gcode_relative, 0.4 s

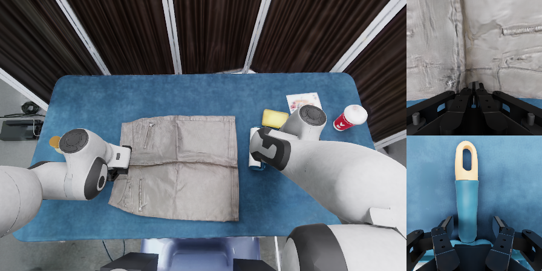R 508 -301 22, -2 -3 -100, -100 7 2, 58. L 413 304 25, 0 0 -100, -100 0 0, 1. Camera 256 -17 861, 34 1 -94, 5 -100 1

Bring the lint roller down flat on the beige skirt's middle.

T1 G91 G1 X0.0 Y-0.2 Z1.1 A0.1 B-0.2 C0.0 S58.0
T2 G91 G1 X0.0 Y0.0 Z0.0 A0.0 B0.0 C0.0 S0.0
